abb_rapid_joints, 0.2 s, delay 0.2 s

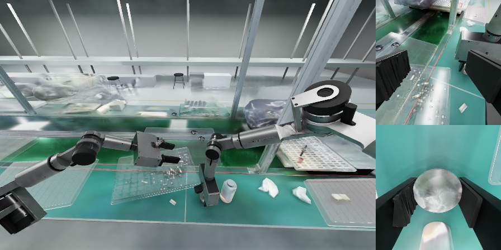R joints 35 85 -38 -58 119 57 -30, 592 -86 23, 0 0 -100, 99 14 0, 48. L joints 9 56 -48 -102 -59 54 -4, 679 60 225, 29 -80 -53, -94 -35 0, 72. Base. Camera 291 -1 639, 82 0 -57, 0 -100 0
T_ROB_R: MoveAbsJ [35.1,85.1,-38.2,-58.0,118.8,57.0,-29.7], vmax, fine, tool0;
T_ROB_R: g_MoveTo 47.8;
T_ROB_L: MoveAbsJ [8.6,56.2,-48.5,-102.0,-58.8,54.1,-3.8], vmax, fine, tool0;
T_ROB_L: g_MoveTo 72.0;
Set_base [0.0,0.0,0.0];

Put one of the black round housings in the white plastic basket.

T_ROB_R: MoveAbsJ [34.9,85.2,-38.3,-57.9,118.7,56.7,-29.5], vmax, fine, tool0;
T_ROB_R: g_MoveTo 65.7;
